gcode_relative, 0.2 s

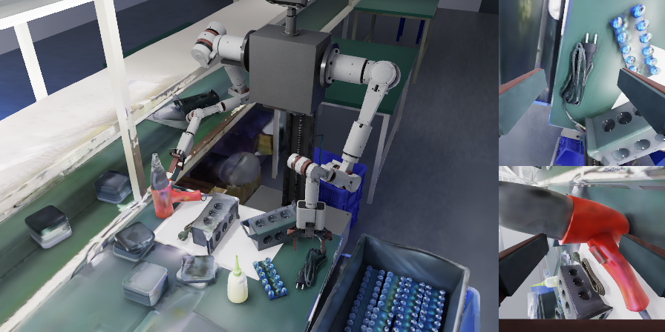R 390 -331 138, 86 11 -49, -45 -28 -85, 78. L 514 318 137, 0 4 -100, 32 -95 -3, 78. Camera 1499 621 1166, -73 -39 -56, -47 88 0

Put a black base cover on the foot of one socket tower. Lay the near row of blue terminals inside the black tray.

T1 G91 G1 X1.1 Y7.2 Z-0.9 A-1.5 B0.8 C1.2 S78.2
T2 G91 G1 X5.1 Y-8.8 Z-5.1 A0.5 B-0.2 C2.3 S78.2
